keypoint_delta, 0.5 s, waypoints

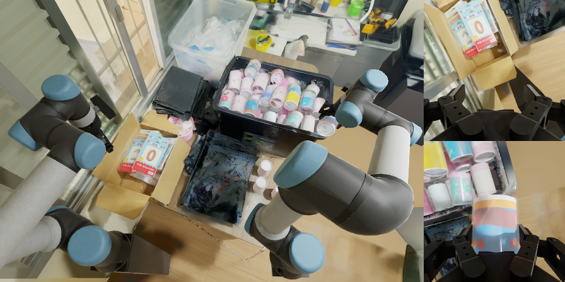R 499 839 576, -4 99 13, 82 10 -56, 62. L -387 742 420, -2 100 1, 73 2 -68, 85. Camera 1362, 0 87 50, 100 0 0

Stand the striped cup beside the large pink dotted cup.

R562699421429462464321463478 L500500500
